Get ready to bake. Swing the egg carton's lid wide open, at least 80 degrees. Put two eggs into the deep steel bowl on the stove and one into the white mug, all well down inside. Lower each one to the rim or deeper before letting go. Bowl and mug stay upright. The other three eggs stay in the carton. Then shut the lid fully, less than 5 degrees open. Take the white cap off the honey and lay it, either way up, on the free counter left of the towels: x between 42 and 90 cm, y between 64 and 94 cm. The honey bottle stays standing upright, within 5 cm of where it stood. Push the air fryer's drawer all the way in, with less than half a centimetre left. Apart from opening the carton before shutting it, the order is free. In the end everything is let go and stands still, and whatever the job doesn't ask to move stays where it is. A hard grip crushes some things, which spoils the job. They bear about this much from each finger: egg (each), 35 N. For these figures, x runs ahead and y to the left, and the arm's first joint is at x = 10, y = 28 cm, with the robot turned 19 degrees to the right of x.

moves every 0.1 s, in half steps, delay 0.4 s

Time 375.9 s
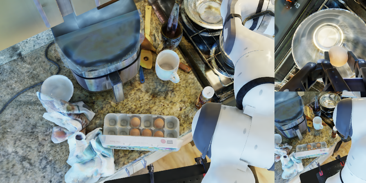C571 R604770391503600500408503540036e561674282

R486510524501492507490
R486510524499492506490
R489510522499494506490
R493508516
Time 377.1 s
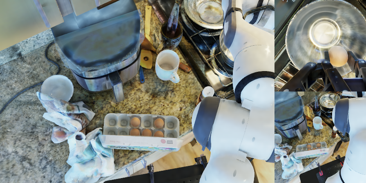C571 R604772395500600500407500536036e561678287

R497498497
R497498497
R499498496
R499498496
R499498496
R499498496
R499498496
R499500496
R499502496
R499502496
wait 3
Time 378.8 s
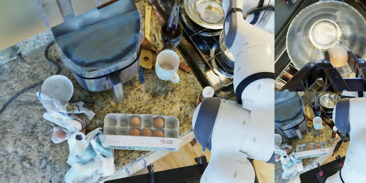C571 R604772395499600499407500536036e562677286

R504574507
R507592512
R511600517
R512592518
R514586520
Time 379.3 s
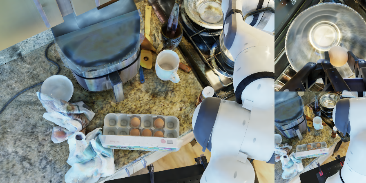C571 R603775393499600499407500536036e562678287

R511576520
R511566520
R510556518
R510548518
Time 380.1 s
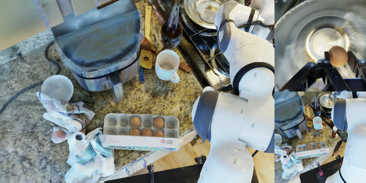C571 R604796393499600498407500537036e563683293

R508532516
R508528516
R508524516
R508518516
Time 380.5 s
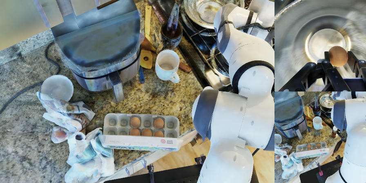C571 R604800393499600498407500537036e563685294

R508514516
R508514516
R508514516504498499514
R507512512502498499514
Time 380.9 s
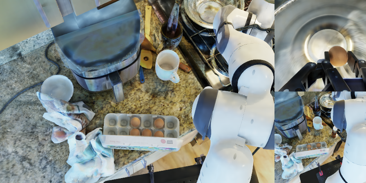C571 R604802394499600498407500537036e563686295

R506508511502500499514
R505504509502500499505
R504500507
R501498504
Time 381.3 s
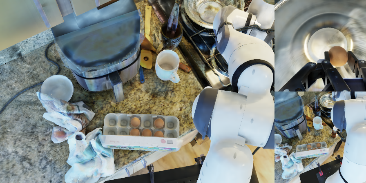C571 R604803394499600499407500536040e563686295

hold
hold
hold
hold
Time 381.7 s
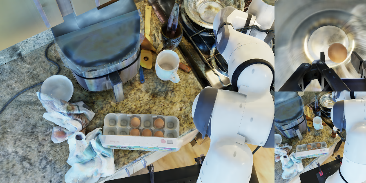C571 R605804395500600500407500536050e563687296

hold
R500474497
R500448497
R501404494
R502366483
R485348460496498501500
R470348439494496499500
R448392418493494498500
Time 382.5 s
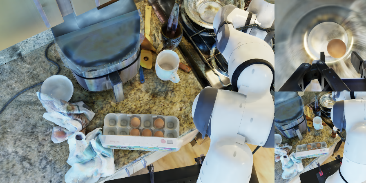C571 R605801397500600501407500536050e563686295

R432438405493492498500
R421476394493492498500
R439496410493494498500
R442502413496496495500
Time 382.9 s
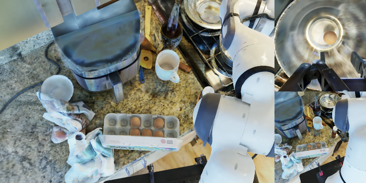C571 R604781397499600503406498535050e562680289

R441502416498496494500
R432502411501496494500
R443498425
R441496422502496496500
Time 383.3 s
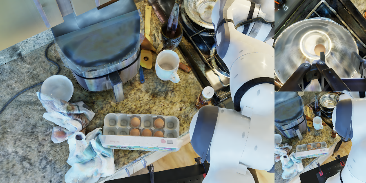C571 R593777387497600500404498530050e559672279

R438496419501496494500
R432498411501496494500
R445496426501498494500
R443496425502496496500
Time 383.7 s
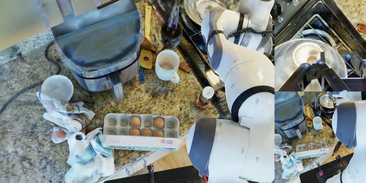C571 R585778380498600499404498526050e556668273

R441496422503496495500
R434500414503496495500
R447498427503498495500
R445498424503496495500
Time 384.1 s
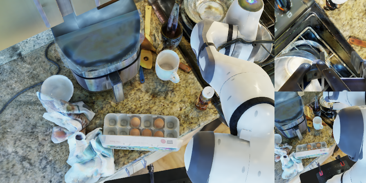C571 R575778371498600498403498523050e555664265

R444498422503496495500
R436500416503494495500
R450498430503496495500
R446498428505496496500
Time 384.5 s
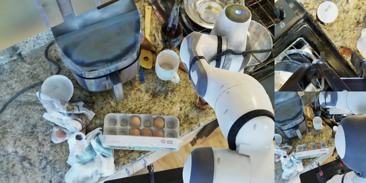C571 R568779364498600498402498519050e553662258

R445498426505496496500
R437500417503496495500
R451498431503498495500
R450498430503496495500
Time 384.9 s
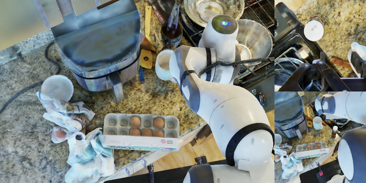C571 R558780355498600498401498515050e552660250

R447498427505496496500
R439500420505494496500
R452500433505498496500
R452508433505498496500
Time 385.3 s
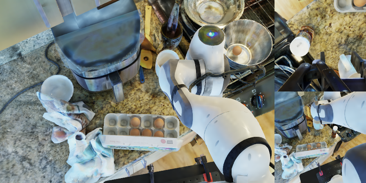C571 R550780348498600498401498512050e552659244

R451518431505496496500
R443528425505496496500
R455522439
R461536444
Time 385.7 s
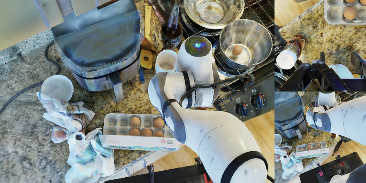C571 R540781339499600498400499508050e551658237

R466548450
R468558451
R474548459
R478546467
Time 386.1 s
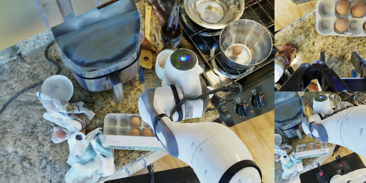C571 R534784333500600498400500504050e551658234

R481542474
R482542476
R484538477
R485534479
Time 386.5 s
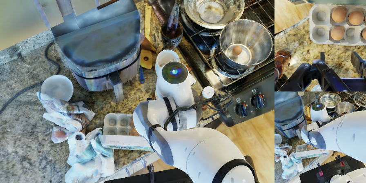C571 R529791328501600499400501504050e550658234

R486528480
R488524482
R488524482
R488522482
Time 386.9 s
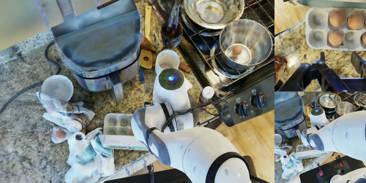C571 R528797326500600499400501504050e549658237

R489520480
R490516482
R492510484
R493506485
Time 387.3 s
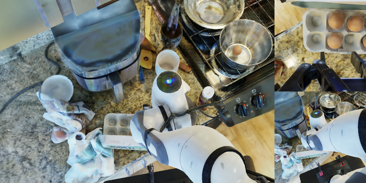C571 R527800325500600499400501504050e549659239

R494504487
R494504487
R494504487
R494502487
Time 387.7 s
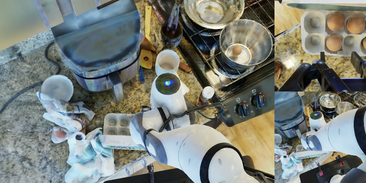C571 R526802324501600499400501504050e548659241

R497500490
R501496494
R503494497
R503494500
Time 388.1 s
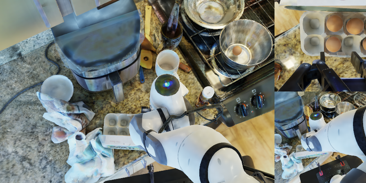C571 R525802324500600499400501505050e548659241

R503494500
R503496500
hold
hold
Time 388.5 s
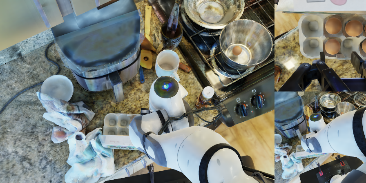C571 R525803323500600499400500506050e548659240

hold
hold
hold
R503508500
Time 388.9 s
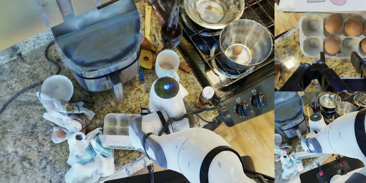C571 R525802323500600500400500506050e548659239

R503514500
R503518500
R503524503
R502528506
R504530507
R504532507
R505532509
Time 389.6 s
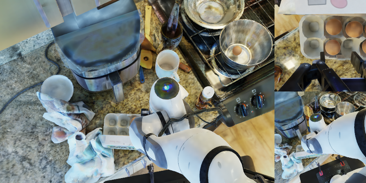C571 R525803322500600500400500506050e548659240

R505532509
R505528509
R505528509
R505528509
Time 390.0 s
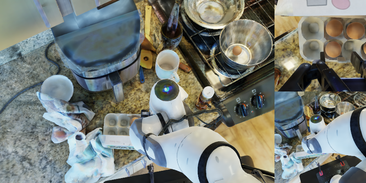C571 R525805322500600500400500506050e548659242

R505530509
R505530509
R506532508
R506532508
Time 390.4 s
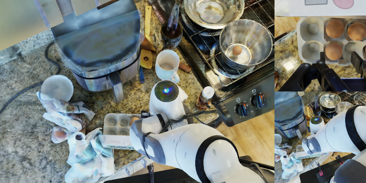C571 R525808322500600500400500506050e547659245

R506532508
R506532508
R506532508
R506528508
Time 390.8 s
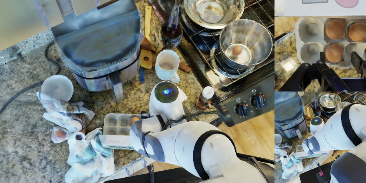C571 R525810322500600500400500506050e547660248

R505522509
R506518511
R506514511
R506512511
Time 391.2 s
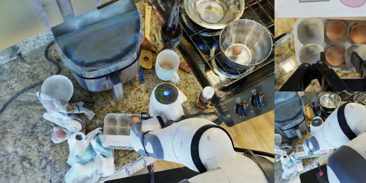C571 R525814322500600499400500507050e546660251

R506510511
R506510511
R505510509
R502508509
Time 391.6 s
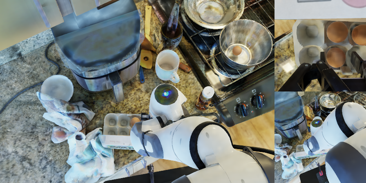C571 R525815322500600499400500507050e546661253

R498504507
R497502505
R498498504
hold
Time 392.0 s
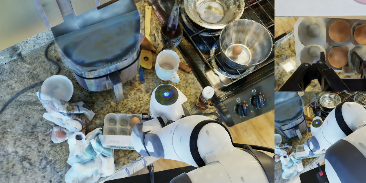C571 R526816322500600500400500506050e545661254

hold
hold
hold
hold
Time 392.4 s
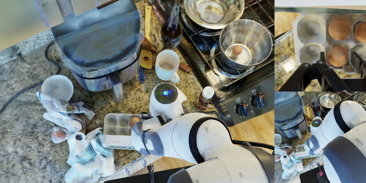C571 R526816323500600500400500506050e545661255

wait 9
R500498497500500500478
R500498497500500500478
R500498497498500501482
R501502494498500501492
R501502494498500501492
R501500494498500501492
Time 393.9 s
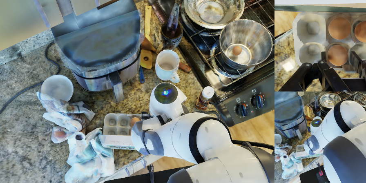C571 R526816323500600500400500506041e545661255

R501488494
R501474494
R500442497
R499412498
R498376504
R498350507
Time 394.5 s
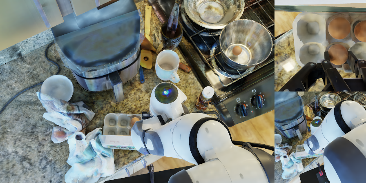C571 R526816323500600499400500507036e546661254

R515344521504496502490
R532346536505496503490
R557364554504496502490
R577382569
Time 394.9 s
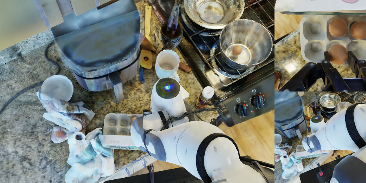C571 R527805322501600497400501507036e548659243

R584416573
R586442577
R582462575500498497490
R558480558
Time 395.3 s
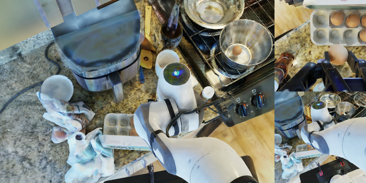C571 R531783326500600499400500507036e552659227

R559492563
R566498567
R579500577
R565502566
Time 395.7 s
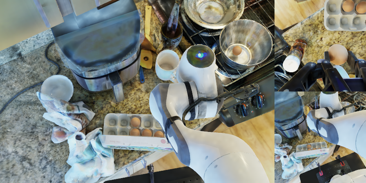C571 R543773334498600501400498508036e553659225

R567504569496498495490
R570506572
R580504579
R565506566
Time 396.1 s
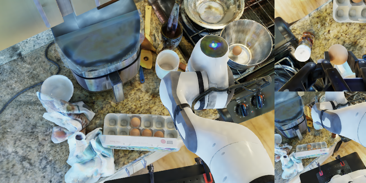C571 R551772341498600501400498508036e553659230

R569506568497498497490
R571506571
R579504577497500497490
R562506566
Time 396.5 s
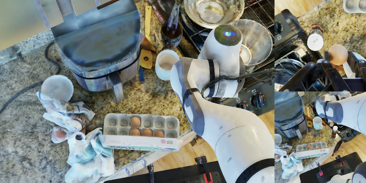C571 R560771348498600501400498508036e554659238

R563508570
R565508573
R575508581
R560508567
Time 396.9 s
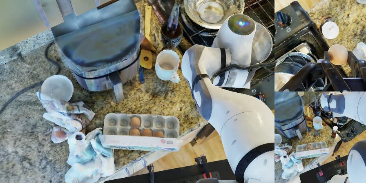C571 R570771355499600500400499509036e554659245

R563512570
R565512573
R575510581499500498490
R560510567
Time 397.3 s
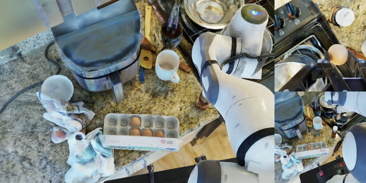C571 R578770362499600500400499510036e555660253

R564512569
R568514573
R572512578
R562514568
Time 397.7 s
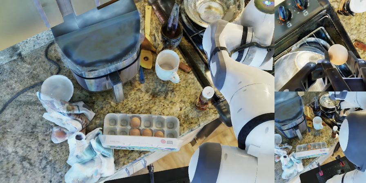C571 R587770368499600500401499510036e556663260

R556516565
R548516559
R546514556
R542514551
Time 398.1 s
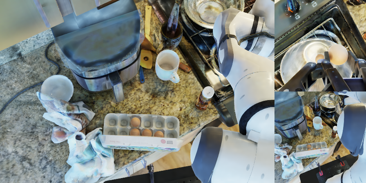C571 R596770375500600500401499511036e558666268

R535514546499500498490
R532516541
R526516538
R525516536
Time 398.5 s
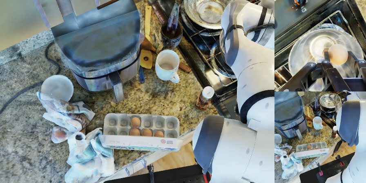C571 R602770380500600500401500511036e560669274

R525516534
R525516534
R521516529
R516518526
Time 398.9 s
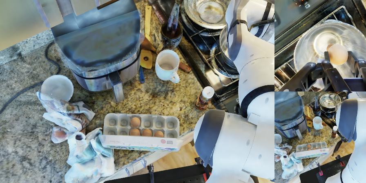C571 R605769383500600500401500512036e561671277

R512518524
R509518521
R509516521
R509516521
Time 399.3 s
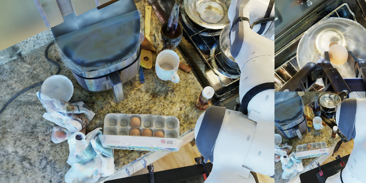C571 R607769385500600500401500512036e561672279

R510514518
R506512513
R504506507
hold
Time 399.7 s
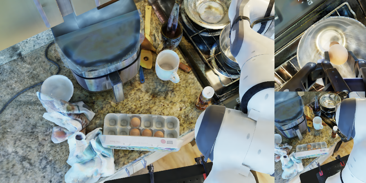C571 R608770386500600500401500511036e562673280

R499496498
R499494496
R499496496
R498498494
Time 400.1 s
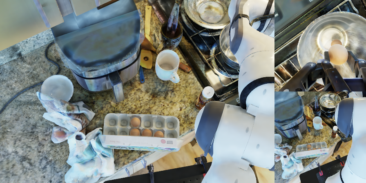C571 R609772388500600499401500511036e562675283

R496498495
R496498495
R496498495
R496498495
R496498495
R496498495
R496500495
R496500495
R497502497
hold
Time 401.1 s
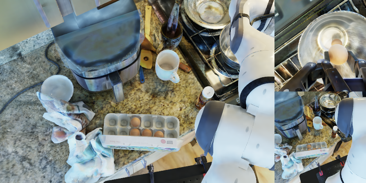C571 R609771388500600499401500511036e562675283

hold
hold
hold
hold
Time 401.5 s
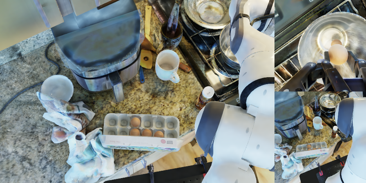C571 R609771388500600499401500511036e562674282

R502530499
R503560495
R505568493
R509584495
R512590498
R513584503
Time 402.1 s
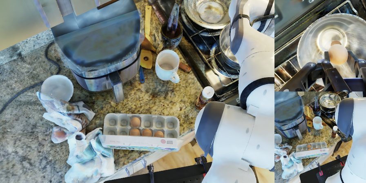C571 R608774387500600498401500511036e562675282

R512580505
R512570508
R513562510
R515550511
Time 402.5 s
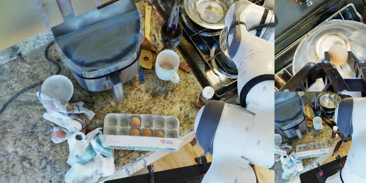C571 R608783384499600498401500511036e562675283

R513544513
R513538513
R511534514
R511532514
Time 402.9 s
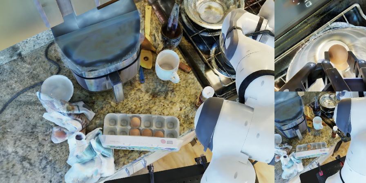C571 R608793383500600498401500511036e563677286

R511532514
R511532514
R513528515
R513522515
